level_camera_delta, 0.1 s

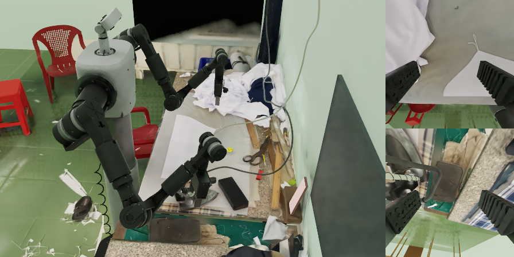R 8 1111 1150, -15 99 1, 24 4 -97, 80. L 143 1157 1986, -2 100 0, -10 0 -100, 80. Camera 1297, 0 56 83, 100 0 0

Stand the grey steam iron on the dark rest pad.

R465488484498495512500
